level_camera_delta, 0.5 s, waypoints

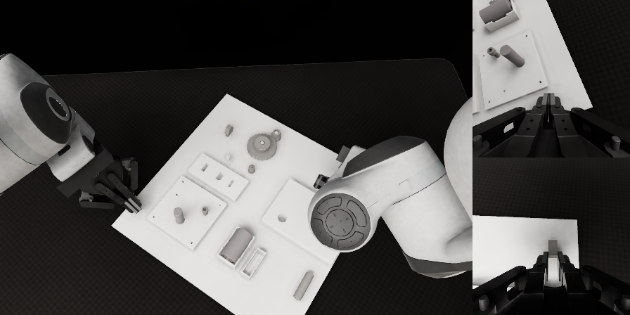R 219 732 345, 30 81 50, 86 0 -52, 11. L -193 734 323, 48 84 -27, -77 25 -59, 1. Camera 771, 0 87 50, 100 0 0

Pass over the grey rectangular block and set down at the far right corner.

R501498498500500500489 L500500501500500500499
